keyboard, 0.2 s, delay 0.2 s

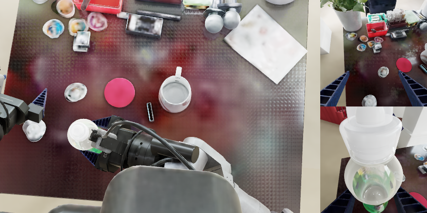R -182 968 112, -87 40 27, 30 0 95, 65. L -321 911 228, 26 61 75, 95 -1 -32, 103. Camera 1159, 0 98 19, 100 0 0

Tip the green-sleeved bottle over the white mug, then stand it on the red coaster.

R> d27 w13 k10 e4 j4 x41
